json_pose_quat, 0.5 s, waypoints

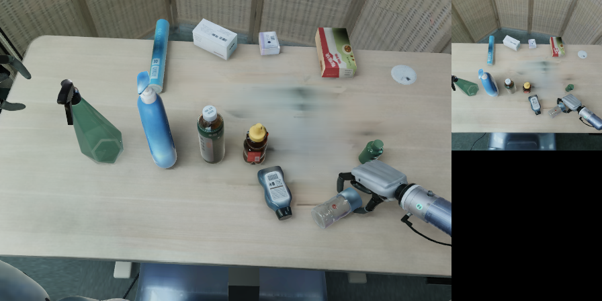R 320 -253 40, -40 59 -71, 83 56 0, 49, tips -43 87 118, -60 129 133, -60 81 85, -71 68 75, -75 71 47. L 430 472 258, 17 -68 -71, 99 10 14, 60, tips -10 83 127, 3 135 140, 8 93 80, 28 73 79, 50 83 86. Camera 13 23 848, 46 3 -89, 7 -100 0
{"right": {"position": [0.320, -0.253, 0.040], "rotation": [0.340, -0.434, -0.815, -0.178], "gripper": 0.049, "thumb": [-0.043, 0.087, 0.118], "index": [-0.060, 0.129, 0.133], "middle": [-0.060, 0.081, 0.085], "ring": [-0.071, 0.068, 0.075], "little": [-0.075, 0.071, 0.047]}, "left": {"position": [0.430, 0.472, 0.258], "rotation": [0.320, 0.638, 0.671, -0.202], "gripper": 0.060, "thumb": [-0.010, 0.083, 0.127], "index": [0.003, 0.135, 0.140], "middle": [0.008, 0.093, 0.080], "ring": [0.028, 0.073, 0.079], "little": [0.050, 0.083, 0.086]}}

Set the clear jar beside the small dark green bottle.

{"right": {"position": [0.324, -0.253, 0.073], "rotation": [0.337, -0.434, -0.816, -0.180], "gripper": 0.000}, "left": {"rotation": [0.321, 0.637, 0.671, -0.203], "gripper": 0.064, "index": [0.003, 0.134, 0.140]}}
